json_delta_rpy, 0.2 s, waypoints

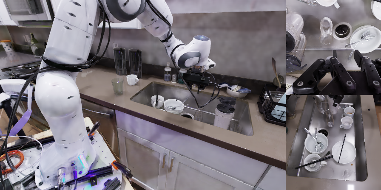R 713 -43 91, 29 14 -95, -41 91 1, 43. Camera -12 -485 486, 51 71 -47, 81 -59 -1

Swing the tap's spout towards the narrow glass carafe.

{"arm": {"position": {"x": -26.9, "y": 40.8, "z": 49.4}, "rotation": {"roll": 2.4, "pitch": -6.5, "yaw": -0.7}, "grip": 0.29}}
